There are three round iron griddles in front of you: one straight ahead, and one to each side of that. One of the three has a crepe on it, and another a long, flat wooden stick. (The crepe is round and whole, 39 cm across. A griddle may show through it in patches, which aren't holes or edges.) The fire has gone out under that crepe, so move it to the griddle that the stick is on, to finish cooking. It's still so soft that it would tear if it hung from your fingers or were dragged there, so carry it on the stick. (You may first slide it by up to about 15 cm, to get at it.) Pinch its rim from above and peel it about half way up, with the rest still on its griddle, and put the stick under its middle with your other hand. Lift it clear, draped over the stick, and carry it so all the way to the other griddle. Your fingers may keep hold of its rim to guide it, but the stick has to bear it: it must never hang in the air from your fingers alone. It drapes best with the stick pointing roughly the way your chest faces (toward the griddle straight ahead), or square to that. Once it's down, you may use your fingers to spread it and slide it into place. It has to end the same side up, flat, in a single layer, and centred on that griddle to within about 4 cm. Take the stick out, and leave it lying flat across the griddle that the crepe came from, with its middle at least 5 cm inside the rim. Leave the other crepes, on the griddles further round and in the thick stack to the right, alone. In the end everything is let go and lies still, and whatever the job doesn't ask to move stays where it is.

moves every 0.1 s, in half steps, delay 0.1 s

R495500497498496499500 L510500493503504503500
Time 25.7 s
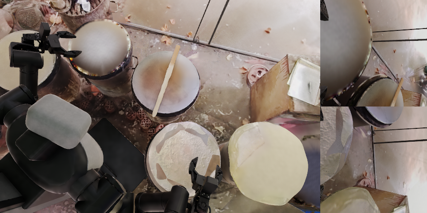C576 R556764255530558575593498464093e461757206 L393762405575558533541499409092e337753307

R490500494498494499500 L519500486506510507500
R487500491496492499500 L526502480509514510500
R487500489496492499500e498486442 L524502481509512510500
R489500491495494497500e495482433 L522502481507510509500
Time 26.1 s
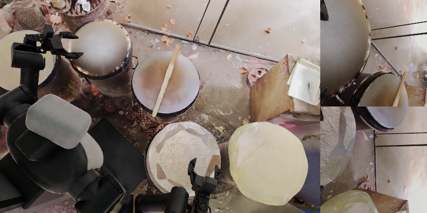C576 R554764254527559576595497469093e460756203 L396762403574560531535504406092e336753306

R484508488494494500495 L522502483507512509500e473488499
R483504492496492499495 L522502483509512510500e470486502
R485502492496492499500e498482455 L521502479509514510500
R488500489496492499500e499478446 L525502478507514510500
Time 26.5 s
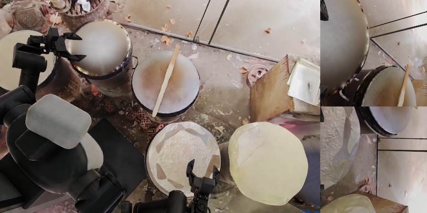C576 R552764253524561576596495473089e460754195 L401762399573562528527511404092e332751306

R487504485494494500500 L522502483507512509500
R488502489493494498500 L524502483509512508494
R487502491495492497500e498482463 L522504481509512510494
R487502491495492497500e499478459 L523502479507512510495
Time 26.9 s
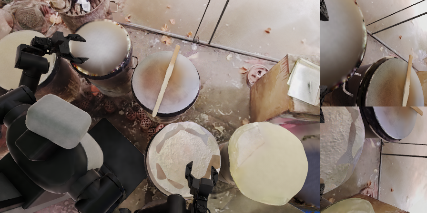C576 R549765251520563575597494478088e459750187 L405763396572565526519518403091e330750307

R487504485494492500500 L526502480507512509500
R489500491496494499500 L522502483507512509500
R489500491496494499495 L522504481509512508500
R487502491495492497495e496484472 L524502481509512508500
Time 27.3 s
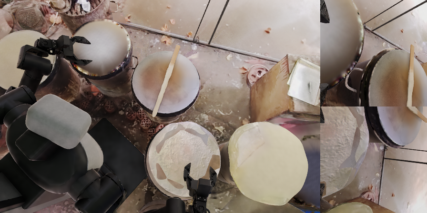C576 R547765249517565574598493484087e459747182 L410763393570568524510524403087e328749308

R488502489495492497500e498480470 L525504478507512510500
R486504487496492499500 L524502481509512510500
R489502491496494499500 L522504481509512508500
R489502491496494499500 L522504481507512509495
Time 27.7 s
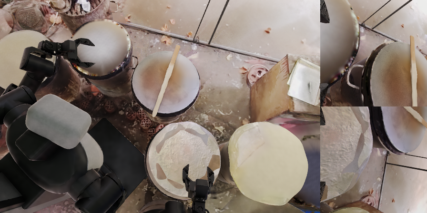C576 R544765248514567573599491489083e458745178 L415763389567571523501530405087e326747311

R487500491495492497500 L524504481507512509495
R487500489495492497500e497482476 L526502480509514508500
R487502489496492499500e499480473 L526500482509514510500
R490504488496494499500 L525500485509512508500
